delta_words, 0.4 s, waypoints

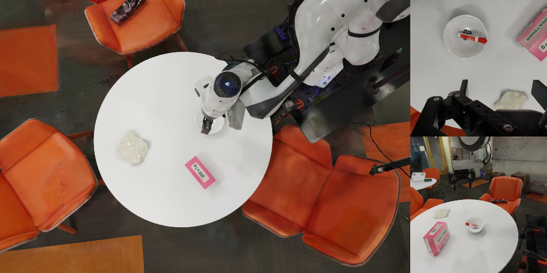R 3 960 251, -15 99 1, -22 -2 -97, 88. Camera 1297, 0 98 18, 100 0 0

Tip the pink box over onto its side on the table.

R left 24 down 112 near 121 tipnear 2 cw 21 tipright 4
